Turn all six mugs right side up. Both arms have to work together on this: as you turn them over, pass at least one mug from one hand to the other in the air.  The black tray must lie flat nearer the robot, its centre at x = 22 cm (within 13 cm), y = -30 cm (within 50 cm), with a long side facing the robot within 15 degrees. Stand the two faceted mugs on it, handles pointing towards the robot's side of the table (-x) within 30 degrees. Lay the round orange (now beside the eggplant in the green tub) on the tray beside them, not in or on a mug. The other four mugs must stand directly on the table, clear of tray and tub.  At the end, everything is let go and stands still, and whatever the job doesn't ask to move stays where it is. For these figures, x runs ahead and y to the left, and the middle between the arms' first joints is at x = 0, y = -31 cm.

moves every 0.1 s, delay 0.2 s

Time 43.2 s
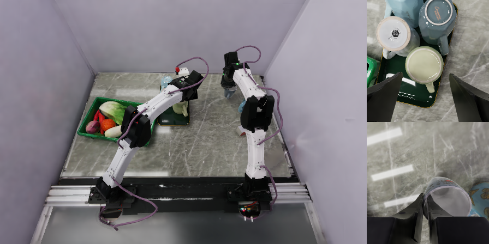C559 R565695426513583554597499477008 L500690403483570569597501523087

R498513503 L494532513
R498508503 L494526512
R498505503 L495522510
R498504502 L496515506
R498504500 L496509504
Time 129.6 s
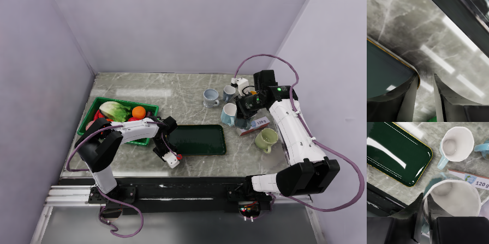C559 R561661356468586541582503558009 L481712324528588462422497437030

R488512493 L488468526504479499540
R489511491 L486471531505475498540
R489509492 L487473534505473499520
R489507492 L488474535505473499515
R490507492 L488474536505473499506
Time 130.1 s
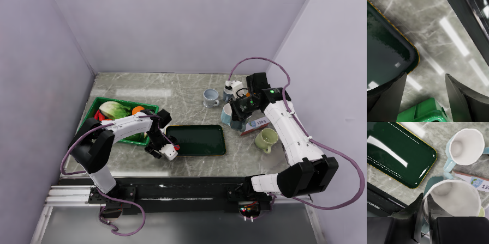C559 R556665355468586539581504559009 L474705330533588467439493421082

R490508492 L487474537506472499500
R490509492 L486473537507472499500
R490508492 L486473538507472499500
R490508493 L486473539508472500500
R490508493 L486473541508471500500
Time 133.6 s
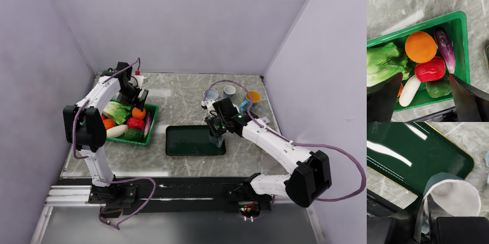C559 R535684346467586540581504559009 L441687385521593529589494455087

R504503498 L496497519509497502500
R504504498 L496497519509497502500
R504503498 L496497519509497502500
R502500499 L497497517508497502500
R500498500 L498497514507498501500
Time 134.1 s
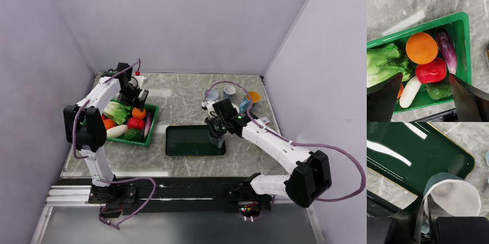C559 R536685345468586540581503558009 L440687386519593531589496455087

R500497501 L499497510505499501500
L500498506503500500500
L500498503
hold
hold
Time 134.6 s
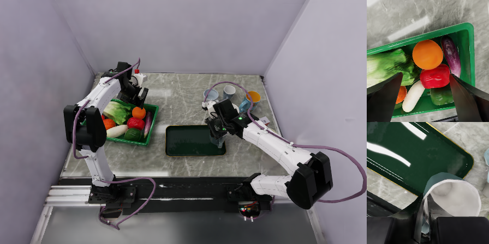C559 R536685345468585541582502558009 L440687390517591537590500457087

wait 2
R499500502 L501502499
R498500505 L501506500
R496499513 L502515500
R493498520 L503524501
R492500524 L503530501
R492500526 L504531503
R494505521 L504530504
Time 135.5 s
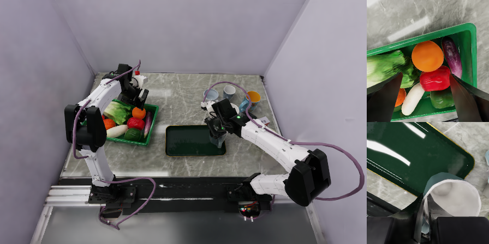C559 R535686347470587539582503558009 L440692389517592536590500457087

R495510515502498502492 L503528505
R495512511501498502492 L503526505
R497516508 L503525505
R500519504 L503523504
R501519502 L503521503
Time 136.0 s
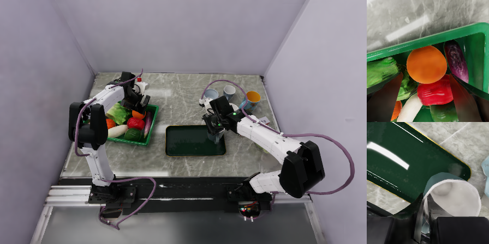C559 R533688352469585542582502557009 L440703389517592535590499457087

R501515502 L503516503
R500511502 L502512501
R500508502 L502509500
R500508502 L502506499
R500507501 L502506498
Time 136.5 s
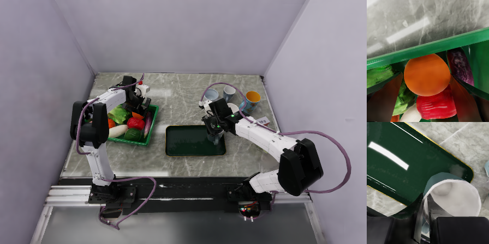C559 R533692352469585542582502557009 L440707390518591537590500457088

R501508500 L502505498
R501508500 L502505498
R501507499 L502505497
R500504499 L502504497
L501503498
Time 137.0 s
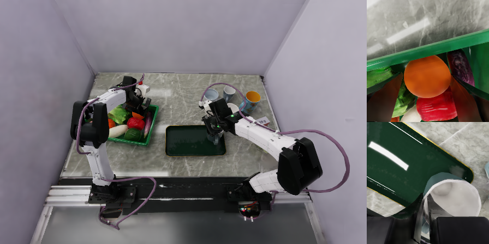C559 R534694353469586541582502557009 L440708390518591537590500457087

hold
hold
R500500500500500500534 L501499500500500500460
R500500500500500500534 L501499500500500500460
R500500500500500500530 L500499500501500500460
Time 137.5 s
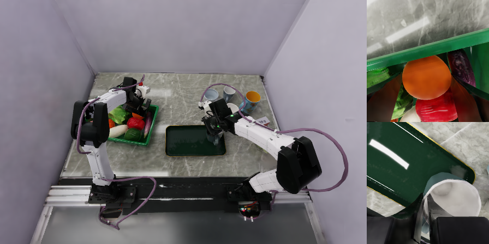C559 R533694353468585541581503558026 L440709390518591536590500457076

R501501498 L500499500501500500460
R502501497 L500499500501500500460
R502501497 L500499500500500500460
R502501497
R501499497 L500495500
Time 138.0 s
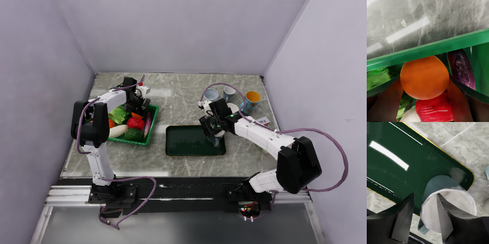C559 R533694353468585541581503559042 L440709390518591536590500457074

R501497497 L500491500
R501490497 L501476499
R501484498 L501461499
R500483499 L501459499
R499478501 L502446502
R499478500 L503438501504500500490
R500476500 L504431500504500499490
R500474500 L505426499504500499490
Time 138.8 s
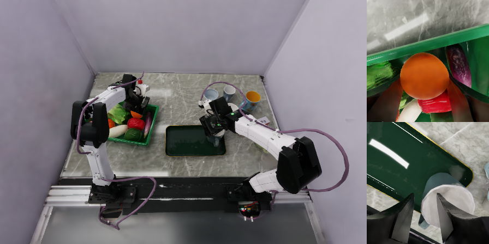C559 R534691353469586539581503558042 L440703389517593533591498458074

R500473500 L505426497504500500490
R500474499 L506429494
R501475501 L509433488501502500490
R503476502 L511434484
R504478502 L511442483
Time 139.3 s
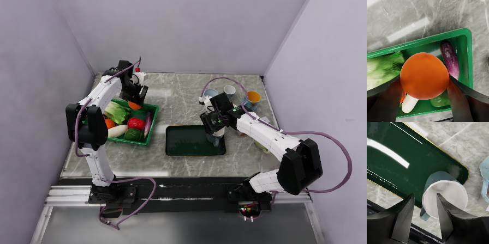C559 R533685353468586540581503558042 L442683391518591536591499458074

R507482506501500500500 L520455475500504500490
R509485509 L527466468500506501490
R510487511501501500500 L531472465500506501490
R510490513 L535475464501507500490
R509493514 L534480463501506500490
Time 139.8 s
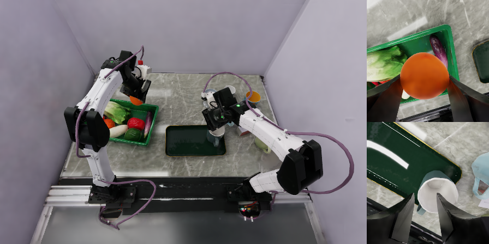C559 R537680356469586542582502557042 L450672386520592535588499452074

R509495515500500500500 L533485463501506500490
R506496511 L523486472502504501490
R506495511 L525486474503504500490
R506494512 L526485476504504500490
R508493516500499500500 L532486472504506499490
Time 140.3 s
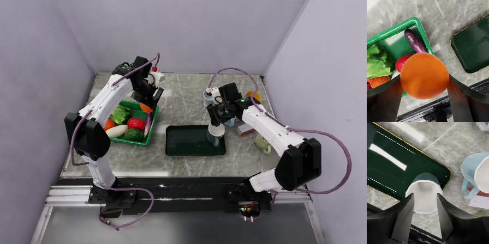C559 R541680361471585543584501555042 L463670374523592531583498444074

R506495512 L527484478504505499490
R505495511500499500500 L528485479505505498490
R506495511 L527487480505504498490
R508494514500500500500 L532490475505505498490
R506495513 L527488480505505498490
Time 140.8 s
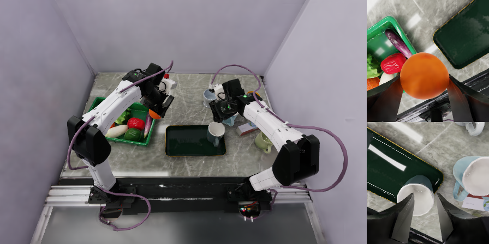C559 R545679366471585544584501554042 L475671364524593528578499438074

R506495512 L529489480505505498490
R507496512499500501500 L528491481505504497490
R509495515 L531494478505505498490
R512495519500501501500 L530505478505505498490
R512495520 L527513482505504497490
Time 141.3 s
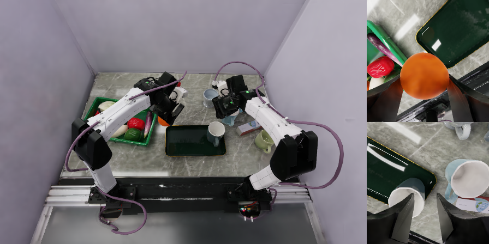C559 R549678372472585545585500552042 L487674354526593525572499431074

R508495516 L517511491505501497490
R508495515500499500500 L511515499506499496490
R508495514 L510516505507499495490
R508495514 L509520505507499495490
R507497513500500500500 L509518504506500496490
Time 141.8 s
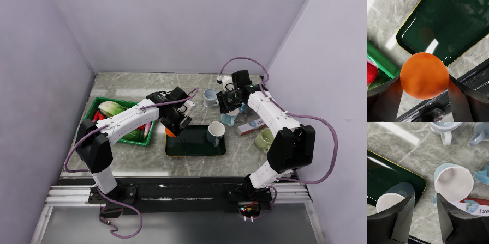C559 R554678378473585546586500551042 L491686348525594523570498429074

R504500509 L512512506507500495490
R501501506 L512508507507500495490
R500500507 L511507506506500496490
R500499507 L509505506505500497490
R499498508 L508503505505500497490
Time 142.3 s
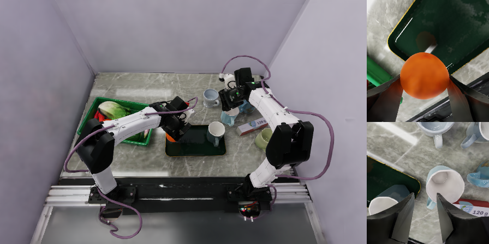C559 R556679381474585545587500550042 L492695348527593525570499429074

R498497507 L507504504504500498490
R498497507 L506505503503500499490
R497498507 L506505503503501499490
R497498508 L506505503503501499490
R497498508 L505506502
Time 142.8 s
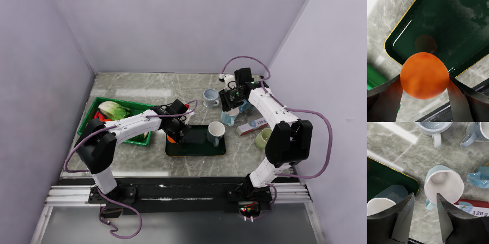C559 R557680381475586545587500550042 L493697348529592527571499429074

R497498508 L505504502
R497497507 L505501503
R497496507 L504500503
R497496507 L504499502
R497496507 L503500502
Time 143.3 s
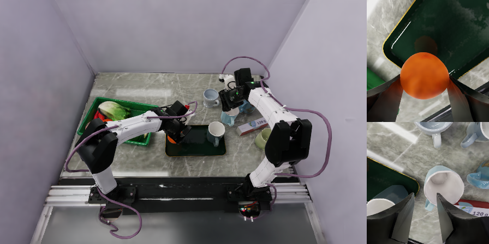C559 R557680381475586544587500550042 L493699348530591528570499429074

R497496506 L503500502
R498496505 L502499502
R499497503 L501498502
R500498501 L501497502
R500499500 L501497502
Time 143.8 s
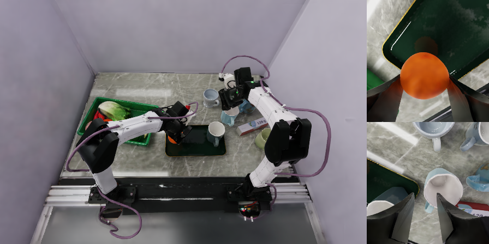C559 R556680383473585545586500551042 L494699348529591528570500429074

L502497501
L502497501
L502497501
L502497501
L501497502
L501497502
L501497501
L501498501
L501498501
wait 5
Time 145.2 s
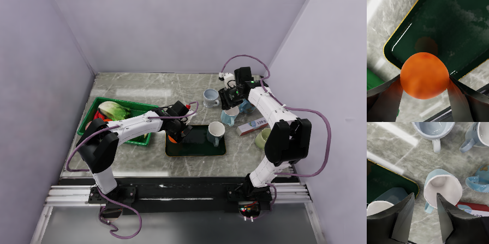C559 R556679383473585546586500551042 L494699349529591529570500429074

R500504499 L500503499
R500508498 L501506499
R500517498 L503514499
R500526497 L504522499
R501535495 L502528499
R501537495 L499532497
R500534498 L495530495498499502490
R500532500 L495525495
R500527500 L496520496
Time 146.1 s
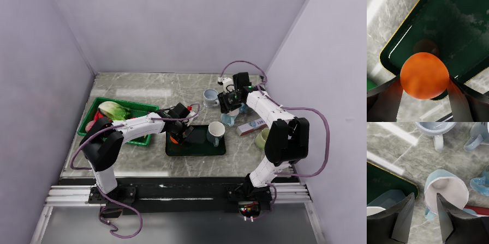C559 R556688382473585546586500551042 L496704350531591529570500428074

R500522499 L496517496
R501516498 L495516495
R501512497 L493515494498499502490
R501512495 L493514493497499503490
R501513494 L493514493497499503490
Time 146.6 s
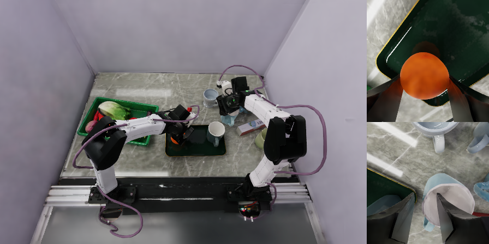C559 R556692384473584547586499551042 L497706350532590530570500428074

R501513493497501500500 L493514493497499503490
R501513493497501500500 L493512493498499503490
R501511493497501500500 L495508495
R501507496 L498503498
R501502499 L499502499
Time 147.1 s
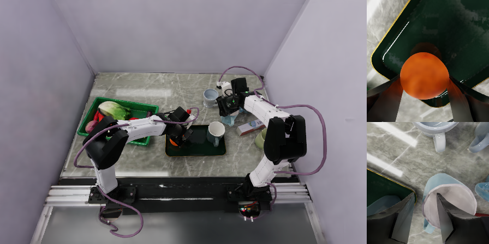C559 R556694382473585546586500551042 L496709349529591529570500429074

L499502499
R500500500500500500460 L499502499499500500515
R500500500500500500460 L499502499499500500515
R500500500500500500472 L499501499499500500514
R500500499500500500493 L500500499
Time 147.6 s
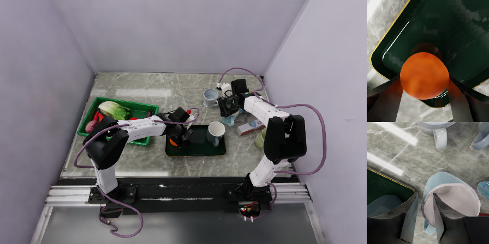C559 R556695382473585546586500551008 L495709349529591529570500429086

R500500499500500500493 L501498501
R500500499500500500493 L501498501
L501498501
R500496499 L501491501
R500492499 L501485501
R500475500 L501467501
R500459500 L501449502
R494443502 L495435503
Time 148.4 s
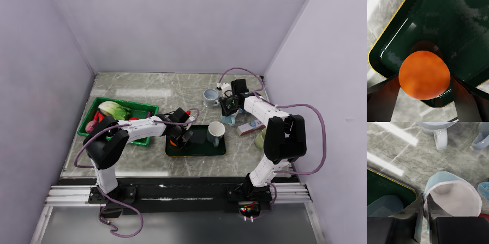C559 R556695382473585546586500551008 L494710348527592528570500429088

R486430508 L486428502502500498500
R473439512504500500493 L470438498
R463457510503500500493 L459450497
R455475507 L451462497
R468489504 L463475496
